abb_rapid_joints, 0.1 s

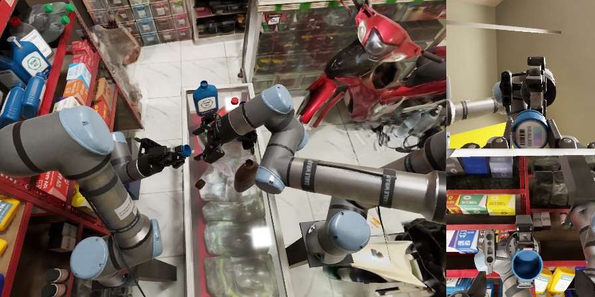R joints -28 -79 -125 -20 111 161, 280 54 326, 0 76 -64, -100 0 1, 88. L joints -75 -114 -130 -182 33 152, 283 94 297, 0 -87 50, -1 50 87, 38. Camera -113 -11 1025, 47 -3 -88, -9 -100 -2
T_ROB_R: MoveAbsJ [-28.2,-78.6,-125.0,-20.2,111.4,160.7], vmax, fine, tool0;
T_ROB_R: g_MoveTo 87.6;
T_ROB_L: MoveAbsJ [-75.3,-114.3,-129.6,-182.2,33.0,152.2], vmax, fine, tool0;
T_ROB_L: g_MoveTo 38.1;

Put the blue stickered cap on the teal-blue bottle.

T_ROB_R: MoveAbsJ [-29.5,-76.3,-124.3,-23.5,112.3,159.7], vmax, fine, tool0;
T_ROB_R: g_MoveTo 87.5;
T_ROB_L: g_MoveTo 0.0;
